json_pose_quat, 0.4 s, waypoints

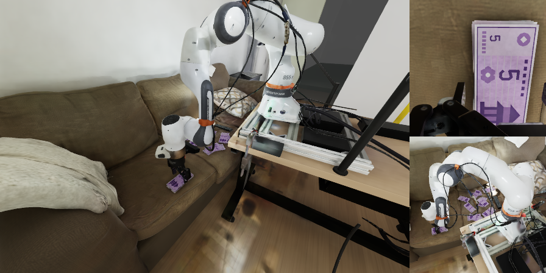R 296 466 191, 0 0 -100, -99 14 0, 85. Camera -76 812 779, 44 -70 -56, -85 -53 0
{"arm": {"position": [0.296, 0.466, 0.191], "rotation": [0.002, 0.655, -0.756, 0.001], "gripper": 0.085}}

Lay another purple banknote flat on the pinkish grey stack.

{"arm": {"position": [0.290, 0.382, 0.228], "rotation": [0.011, 0.605, -0.796, 0.004], "gripper": 0.088}}
